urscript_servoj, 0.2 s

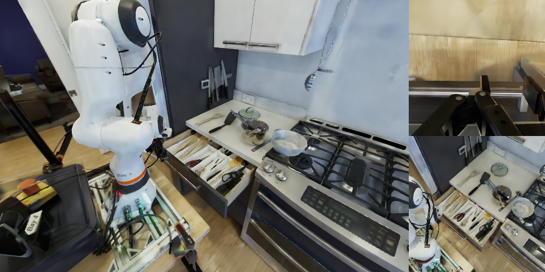R joints 40 12 -3 -172 -27 182 60, 188 193 -17, -4 -4 -100, -8 100 -3, 41. Camera -38 -511 634, 51 63 -58, 77 -64 -2
servoj([0.6975, 0.2125, -0.0462, -2.9950, -0.4761, 3.1709, 1.0514])
rq_move(136)

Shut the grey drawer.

servoj([0.9051, 0.5595, -0.2240, -2.8623, -0.4988, 3.4037, 1.1285])
